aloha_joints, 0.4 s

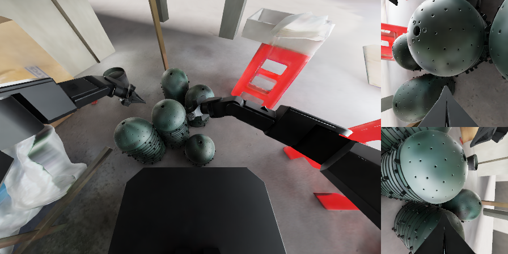R joints -45 26 67 -92 19 34 13, 576 22 339, 45 68 -58, 55 30 78, 0. L joints 62 -44 -84 54 -40 -17 62, 638 284 324, 7 -71 -70, -47 59 -65, 0. Torso joints 322. Base. Camera 218 22 771, 50 0 -87, 0 -100 0
[1.086, -0.766, -1.459, 0.946, -0.692, -0.292, 1.079, 0.00, -0.783, 0.453, 1.166, -1.600, 0.323, 0.598, 0.219, 0.00, 0.322, 0.000, 0.000, 0.000]

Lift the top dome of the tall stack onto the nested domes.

[1.034, -0.708, -1.462, 0.818, -0.704, -0.202, 1.094, 0.00, -0.759, 0.433, 1.171, -1.527, 0.375, 0.552, 0.179, 0.00, 0.322, 0.000, 0.000, 0.000]
